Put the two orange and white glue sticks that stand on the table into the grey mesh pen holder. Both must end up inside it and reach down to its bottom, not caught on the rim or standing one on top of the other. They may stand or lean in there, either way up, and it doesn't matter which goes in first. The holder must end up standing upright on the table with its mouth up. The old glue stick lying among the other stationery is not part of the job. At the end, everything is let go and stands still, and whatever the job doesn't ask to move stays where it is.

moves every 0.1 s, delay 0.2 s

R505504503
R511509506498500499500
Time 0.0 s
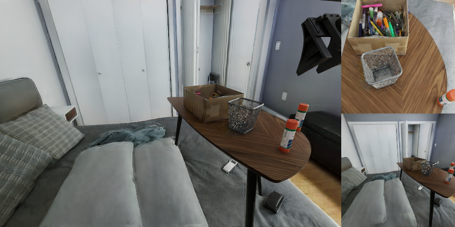C523 R589518358477562575595497532072

R525522514496501499500
R538535521493501497500
R548550528490500496500
R550560529487498496500
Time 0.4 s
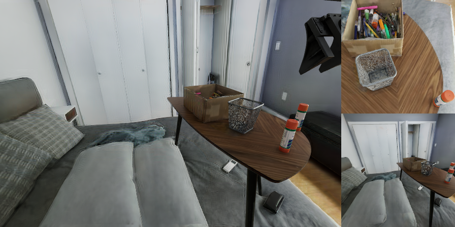C523 R594519361479562576596497529072

R544556526488497497500
R537548522491496498500
R524534516495495499500
R517523513497495499500
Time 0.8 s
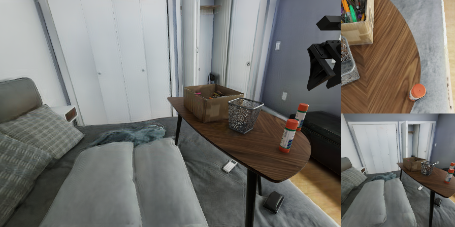C523 R611534371485571569597497524072

R510516509498496499500
R508512507498496499500
R505508506
R503505505
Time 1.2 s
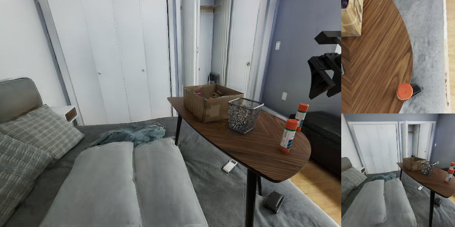C523 R617541374484574565596497526072

R501504503
R501504502
R501505501
R501505501
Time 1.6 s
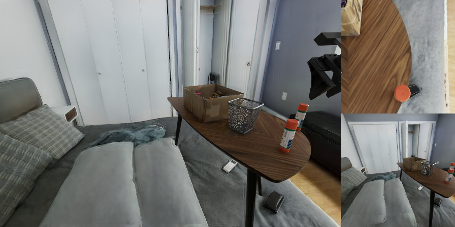C523 R618541375484574565596496528072

R501505501
R501503501
hold
hold
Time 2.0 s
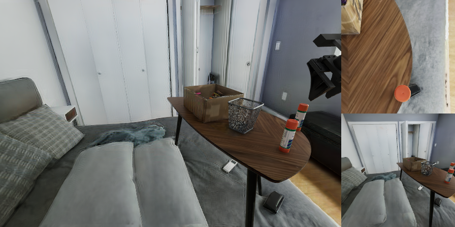C523 R618542376483575564596497529072

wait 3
R500505504
R499510510501501500500
R498523520
R496533527500501500500
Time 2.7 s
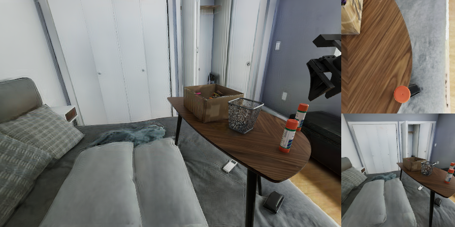C523 R618543376483575564596497529072

R496534526
R496530522
R495516517502501500471
R495507514503501500471
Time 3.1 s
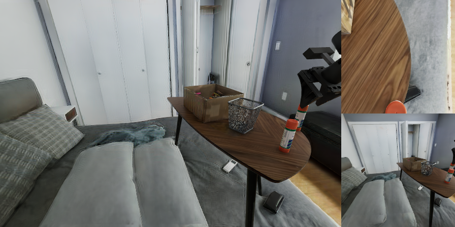C523 R619554384483576562596498529072

R496502509502501500484
R496502505501501500505
R496501503
R496501502
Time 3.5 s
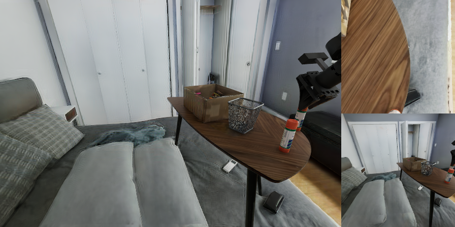C523 R619556387483575564596497529044

R495502501
R496502501
R496502501
R498502500
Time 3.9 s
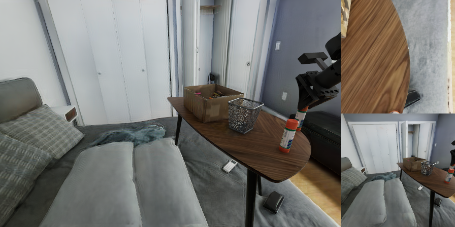C523 R618556387482574565596497529045

hold
hold
hold
R500500499500500500470
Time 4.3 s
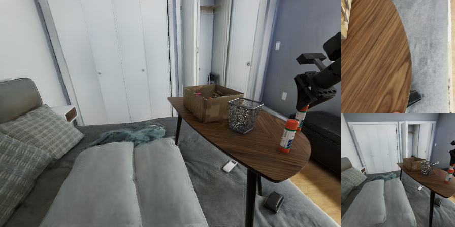C523 R617556387483575565596497528045

R500500499500500500470
R500500499500500500483
R500500499500500500492
R500500499500500500492
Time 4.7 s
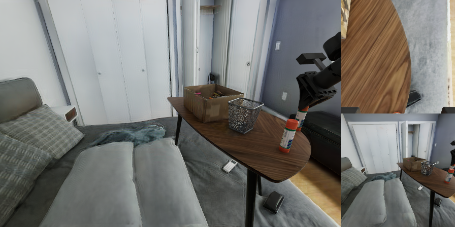C523 R618556387483575565596497528023

R500500499500500500492
R500495496498500500490
R499489493497500500490
R499468492496500500490
R499448493497500500490
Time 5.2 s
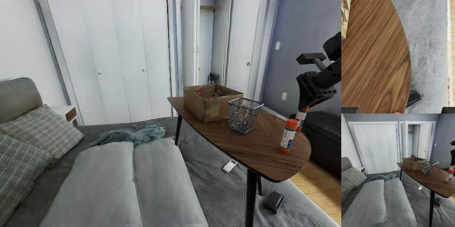C523 R618556387483575564596497528023

R499431496
R499427495
R496438490499501500490
R493451488
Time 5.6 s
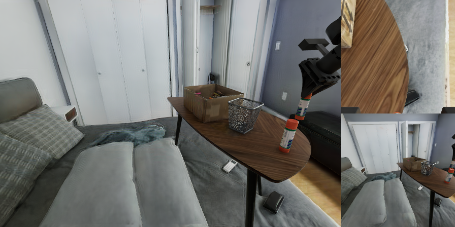C523 R618542389484575564596497528023

R474469488496502501490
R456476492496502501490
R436485498496502501490
R426490502496502500490
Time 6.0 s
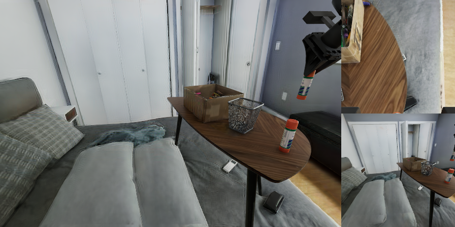C523 R614525390484573567596496527023

R426497505496503500490
R429502505496503500490
R442504505497504499490
R452503505497504499490
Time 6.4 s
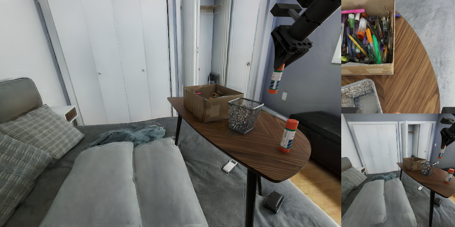C523 R586520392480573566595497532023

R469502503498505499490
R481500502498505499490
R492501499498504499490
R495500500498503499490
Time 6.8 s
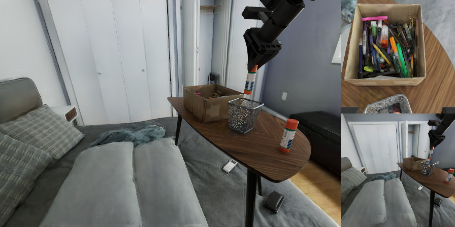C523 R568521395480573565594497533023

R499502498498502498490
R500502498498502498490
R501503497
R502502497
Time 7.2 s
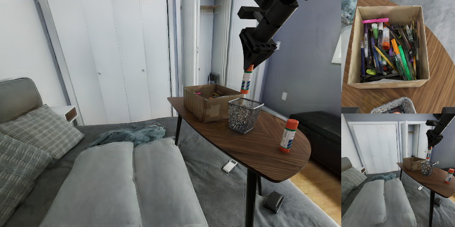C523 R565521396481573565595497531023

R502501498
R502501498
hold
hold
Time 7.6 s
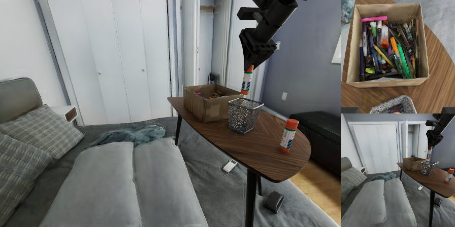C523 R565521395483574565595496530023

hold
hold
hold
hold
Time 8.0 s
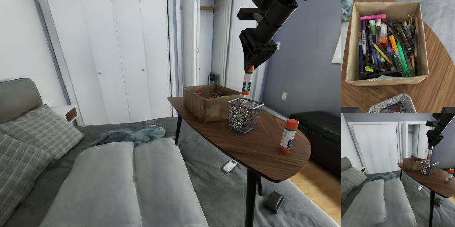C523 R566521395483575564596496529023

hold
R498504503501500501490
R497509505502500502490
R497524506503500502490
R498537505503499502490
R499539503504499502490
R497529506507499503490
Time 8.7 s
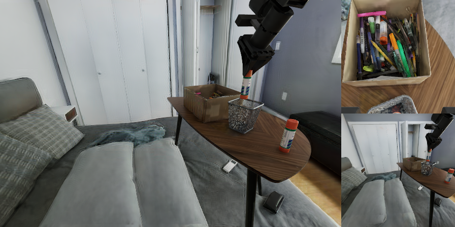C523 R565529395484576563596496529023

R496519509510499505490
R496516510510499505490
R496512509510499505490
R497508508508499504490
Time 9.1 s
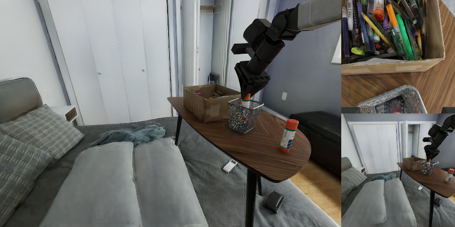C523 R566548394486580559595495529023

R497503508508499504490
R497500508507499503490
R498501507505499503490
R499503505504499502490
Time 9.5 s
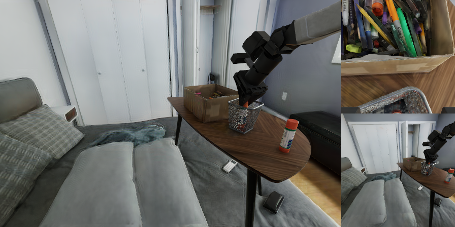C523 R566555395485578561596496529023

R500503503503499502490
R501504500
R502503499
R502502499
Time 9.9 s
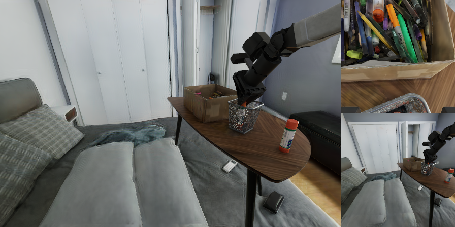C523 R565555396484575564596496529023

R502503498
R502502498
R502502497
R502503496
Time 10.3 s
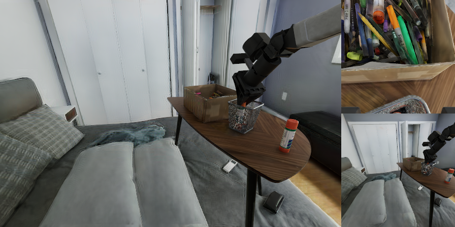C523 R565555397483574565596496529023

R501502496
R501502497
R501502497
R501502497
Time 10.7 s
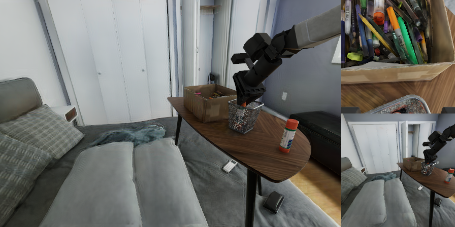C523 R565555397483573566596496529023

R501502497
R501502497
R501502497
R501502497
R501502497
R501502497
R501502497
R501502497
R501502497
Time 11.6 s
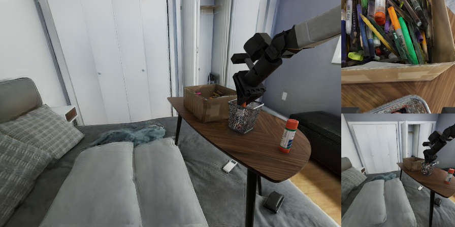C523 R565555397482574565595497530023

R501502497
R501502498
R501502498
R501502498
R501502498499501499514
R501502498499501499514
R500502499499500499512
R498495506
R495490513506501502500
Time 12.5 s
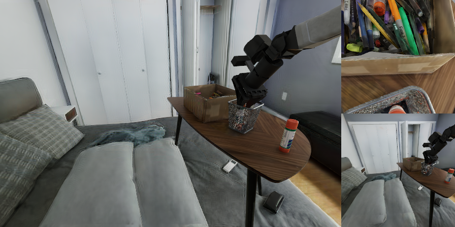C523 R566557394483577561595496531038

R495490514506501502500
R496484512505501501500
R497479508503501501500
R499463506
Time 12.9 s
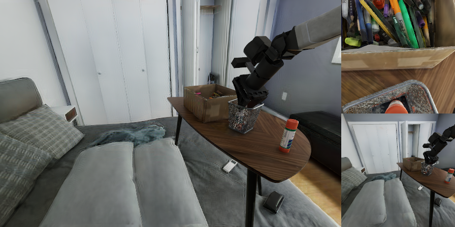C523 R566558393483578561595496531038

R501454501
R505451491499500499500
R509453481499499499500
R520468456496498498510
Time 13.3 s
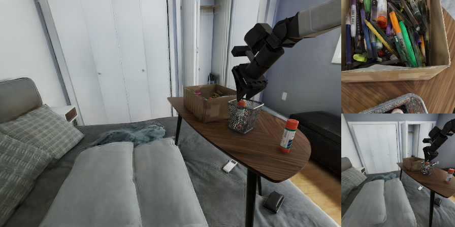C523 R564545397482574564595497530038

R527473438496496498510
R533484423495494498517
R535493420495493498509
R534504423495493497515
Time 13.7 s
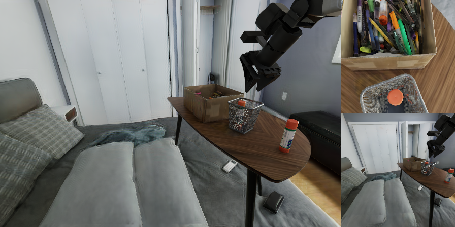C523 R571536381481577562595497532050

R534511426495494497509
R529514437496495497513
R526513446497496498507
R519510463498497499507
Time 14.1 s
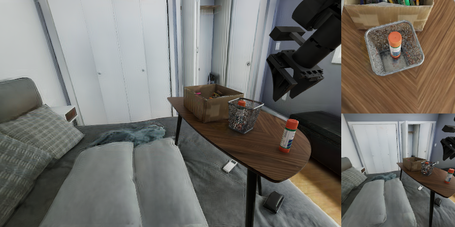C523 R581538357480580557593497537066

R514509473498497499500
R510507482
R508507485
R506505489
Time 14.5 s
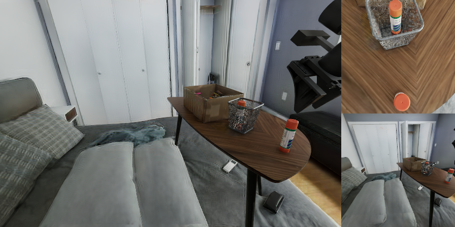C523 R585540348479580556592497539071

R505503492
R504501495
R504502495
R504502495
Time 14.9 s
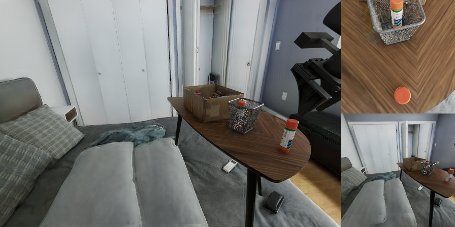C523 R586541346478581555592498540071

R504502495
R503501497
R501501498
hold
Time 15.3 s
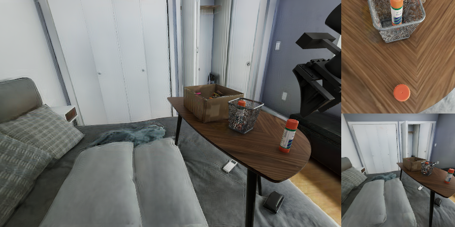C523 R587541345478581555591497540071

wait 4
R498505505
R497510511501500500500
R495523520
R493535528
R493535529
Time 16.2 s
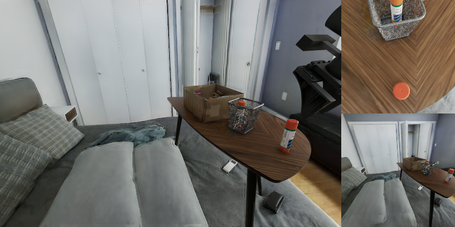C523 R587543345479581554591497541071

R492528529
R492513526505500502473
R493507524505500502473
R495503517504500502483
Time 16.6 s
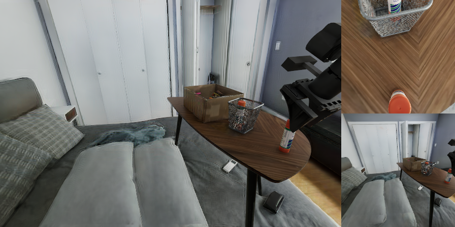C523 R586554350480584551591497541066

R497503512
R497502509
R498502507
R499502506
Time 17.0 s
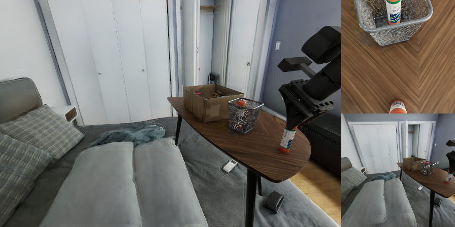C523 R585555353479582554591497541044

R499503506
R499503505
R499502503
R499500502
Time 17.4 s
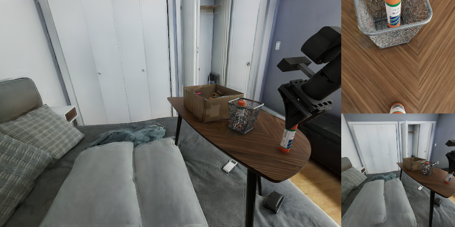C523 R585556354479581554591497541044

hold
hold
hold
hold
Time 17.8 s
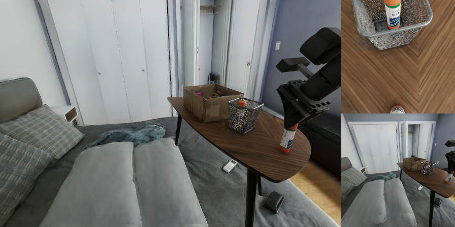C523 R584556355478581555591497541044

R500500500500500500470
R500500500500500500470
R500500500500500500483
R501500500500500500491
R501500500500501500491
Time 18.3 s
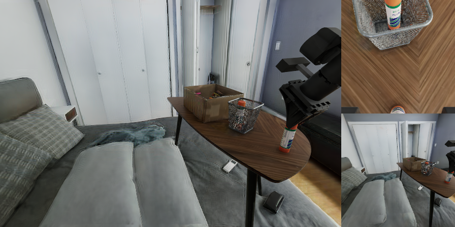C523 R584556355478581555591497541024

R500500500500501500491
R502494497499500499490
R503489494497500498490
R503469493497500498490
R503449493497500498490
R501432498
R501426497501500500490
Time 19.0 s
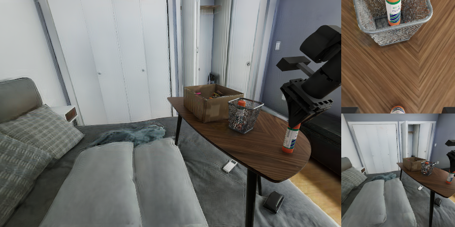C523 R585553354479583552591497541024

R501437496
R500451495498499499490
R490467510496497498490
R480478525495494498490
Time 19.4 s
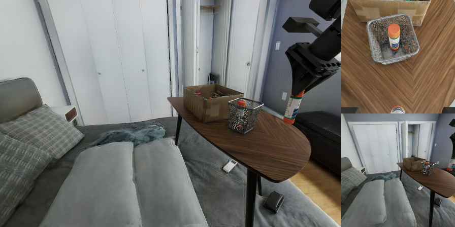C523 R583530357477579557591497541024

R470487543496492498490
R463490550498490499490
R463492545499490500490
R465492538500491500490
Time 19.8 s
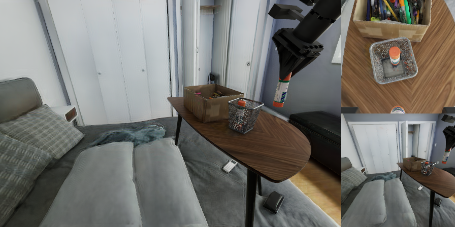C523 R578523370477581554590497543024

R475493523500494500490
R482494513499495500490
R488496504498497500490
R490496502498497500490
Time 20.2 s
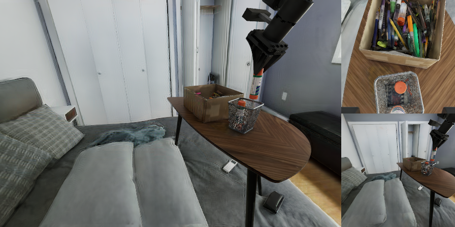C523 R568522385473580553587497549024

R492497499
R494498496
R494497494
R495497494
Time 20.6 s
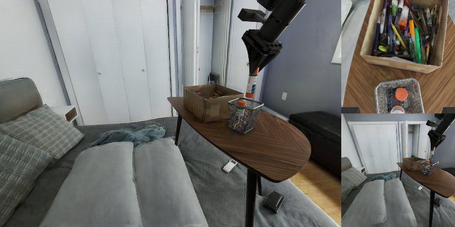C523 R567522388473581552586497550024

R494496495
R494496496
R495496497
R497497498
